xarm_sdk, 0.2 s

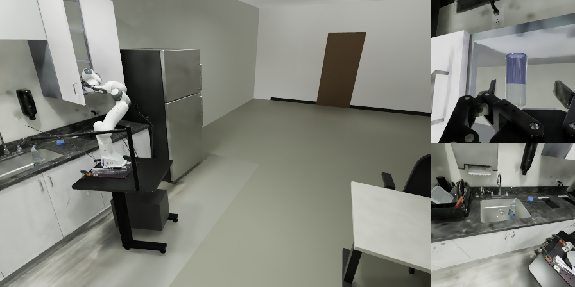R 449 -549 576, 61 -65 -45, 72 70 -3, 88. Camera -1179 1818 972, 10 -91 -39, -99 -11 0
arm.set_servo_cartesian([449.3, -549.2, 576.3, -176.4, 63.1, 137.5])
arm.set_gripper_position(850)

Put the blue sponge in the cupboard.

arm.set_servo_cartesian([419.9, -484.0, 502.2, -180.1, 63.0, 139.1])
